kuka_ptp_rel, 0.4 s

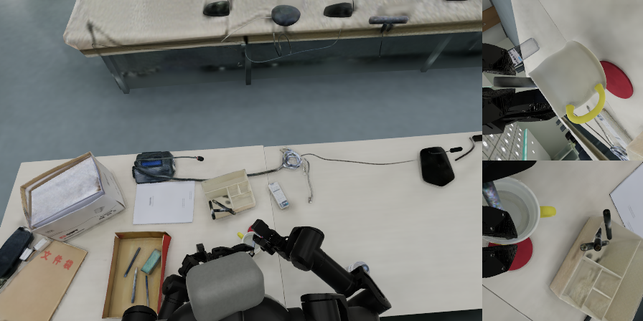R joints -5 -42 22 -142 -53 80 -15, 342 -115 114, 44 35 -83, 71 -70 9, 8. L joints 20 13 -16 -114 148 27 54, 264 -86 157, 20 -93 -30, 79 -3 61, 17. Camera 58 -49 1323, 48 -2 -88, -8 -100 -2

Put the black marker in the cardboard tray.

R: PTP_REL {A1 0.01, A2 -0.01, A3 -0.06, A4 -0.02, A5 -0.09, A6 -0.07, A7 0.09}
R: GRIP(0.0)
L: PTP_REL {A1 2.24, A2 0.48, A3 0.80, A4 -5.39, A5 0.47, A6 -2.44, A7 1.46}
L: GRIP(0.0)
